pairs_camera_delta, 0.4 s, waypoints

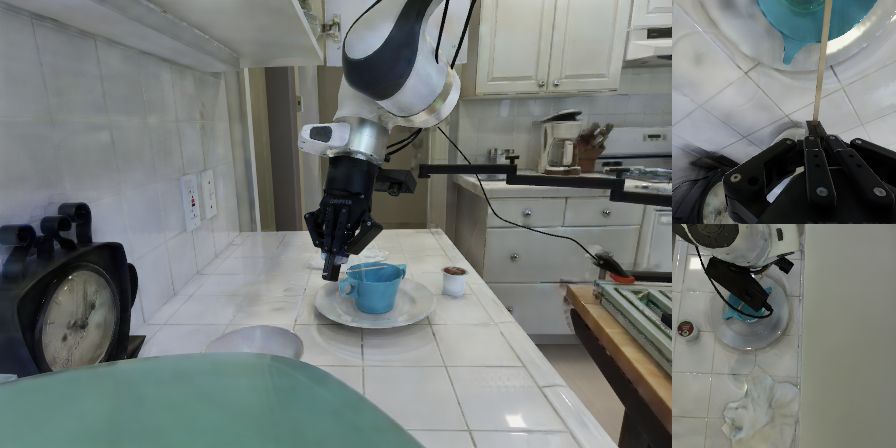R -7 70 556, -20 98 -9, 79 11 -60, 4. Camera 322, -3 -97 -25

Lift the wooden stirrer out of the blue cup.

position x=+44 y=+5 z=+11 rotation rx=+10.0 ry=-7.5 rz=-6.9 grip=-4
